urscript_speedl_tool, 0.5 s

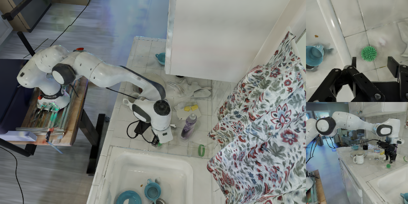R 29 1033 413, -2 100 0, 41 1 91, 62. Camera 1308, 0 84 53, 100 0 0

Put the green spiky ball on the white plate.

speedl(in_tool([-0.001, 0.002, 0.064, 0.00, 0.00, 0.00]), a=5)
rq_move(77)
